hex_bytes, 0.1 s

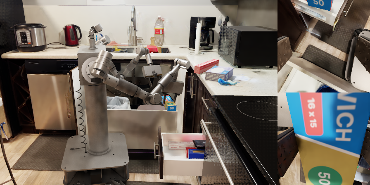R 216 665 1616, -15 99 -2, 98 15 14, 65. L 135 613 1848, 23 81 -54, -91 -2 -41, 78. Camera 1390, 0 34 94, 100 0 0

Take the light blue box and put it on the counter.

8008008008008008005D68E77A18C977F8758B5000
